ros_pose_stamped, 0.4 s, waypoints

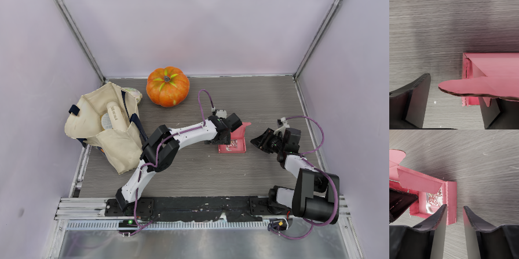R 284 -261 57, 74 40 -54, -2 -79 -61, 23. L 302 -78 34, 47 0 -88, -2 -100 -2, 66. Camera -168 12 962, 50 1 -87, -1 -100 -2
right_pose: {position: {x: 0.2836, y: -0.2611, z: 0.0572}, orientation: {x: -0.865, y: 0.141, z: -0.381, w: 0.293}}
right_gripper: {position: 0.0234}
left_pose: {position: {x: 0.3021, y: -0.0778, z: 0.0337}, orientation: {x: -0.970, y: 0.012, z: -0.244, w: 0.005}}
left_gripper: {position: 0.0658}

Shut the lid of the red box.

right_pose: {position: {x: 0.2837, y: -0.2611, z: 0.0574}, orientation: {x: -0.865, y: 0.141, z: -0.381, w: 0.293}}
right_gripper: {position: 0.0241}
left_pose: {position: {x: 0.2985, y: -0.0771, z: 0.0604}, orientation: {x: -0.957, y: 0.011, z: -0.291, w: 0.006}}
left_gripper: {position: 0.0662}
